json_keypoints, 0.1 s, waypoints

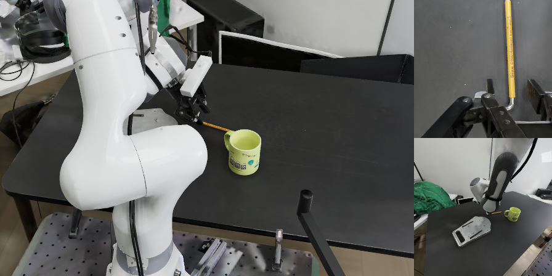R 582 -3 31, 11 -48 -87, -93 26 -26, 42. Camera -598 -236 1045, 72 13 -68, 18 -98 0
{"arm": {"points": [569.1, 54.9, 135.8, 610.7, -10.9, 39.4, 553.2, 5.1, 23.5]}}

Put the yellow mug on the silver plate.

{"arm": {"points": [565.2, 35.5, 217.0, 595.0, -26.4, 113.8, 540.2, 0.2, 100.8]}}
